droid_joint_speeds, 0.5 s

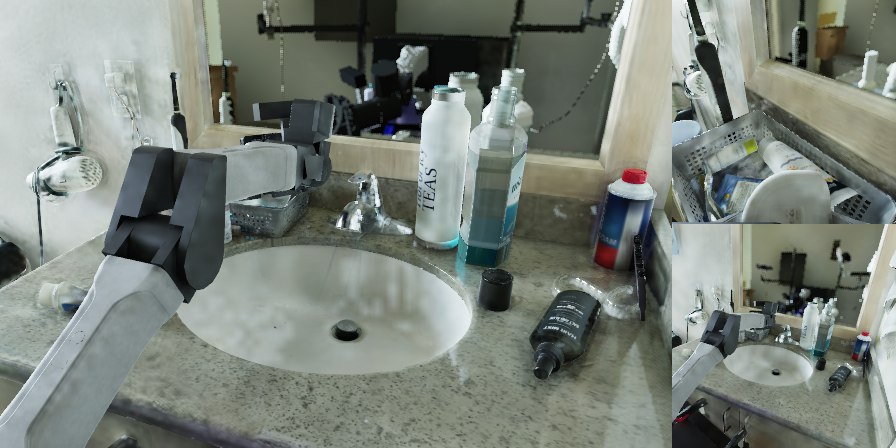R joints -2 154 142 -10 -50 -15, 675 103 72, 62 75 -23, 77 -64 -3, 65. Camera -118 -316 404, 86 31 -41, 34 -94 0

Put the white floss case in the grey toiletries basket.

[0.00, 0.01, 0.02, -0.01, 0.00, 0.00, 0.00]
